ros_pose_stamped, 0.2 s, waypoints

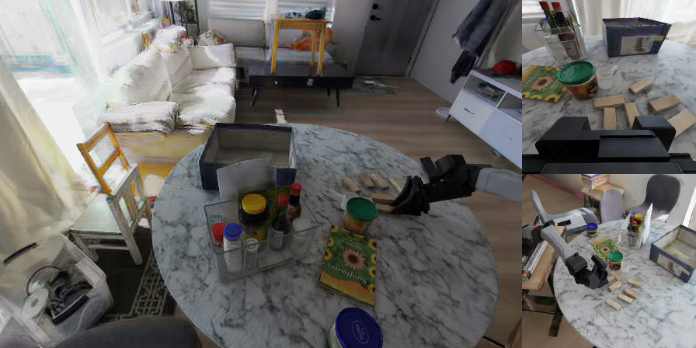R 522 -248 14, 68 57 -47, 64 -77 -1, 23. Camera 370 455 587, 59 -51 -62, -63 -78 5
pose: {position: {x: 0.5223, y: -0.2482, z: 0.0142}, orientation: {x: -0.807, y: -0.289, z: -0.482, w: 0.179}}
gripper: {position: 0.0226}

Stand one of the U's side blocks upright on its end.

pose: {position: {x: 0.4853, y: -0.2552, z: 0.0504}, orientation: {x: -0.855, y: -0.308, z: -0.387, w: 0.157}}
gripper: {position: 0.0173}
